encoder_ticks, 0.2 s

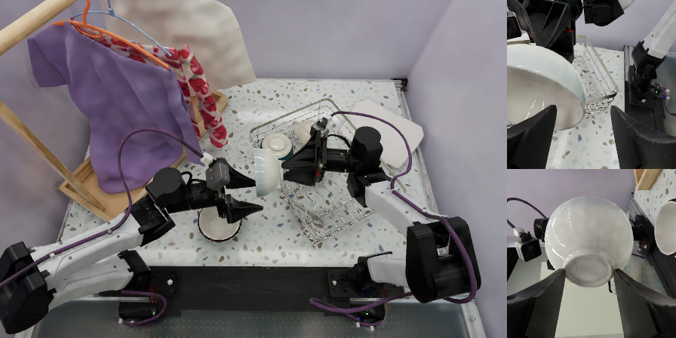R joints 12 73 33 32 -71 82, 225 -79 253, 13 99 -5, 0 -5 -100, 56. L joints -48 56 28 29 31 -4, 155 -8 256, 18 -98 1, -98 -18 7, 60. Camera -164 0 952, 48 0 -87, 0 -100 0
2180,2880,2425,2414,1242,2983,56,1500,2684,2368,2373,2405,2003,60

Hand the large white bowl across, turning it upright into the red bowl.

2184,2880,2411,2436,1247,3004,15,1500,2684,2368,2373,2405,2005,61
